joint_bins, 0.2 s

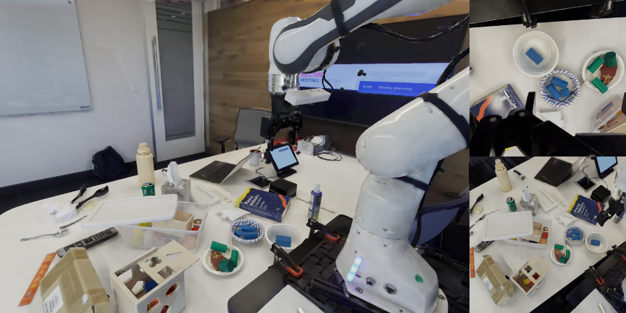R joints -4 -43 2 -161 -3 117 8, 304 -20 441, -4 -6 -100, 16 98 -7, 87. Camera -98 560 650, 68 -65 -33, -68 -73 3

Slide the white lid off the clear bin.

132 137 125 132 138 131 123 254
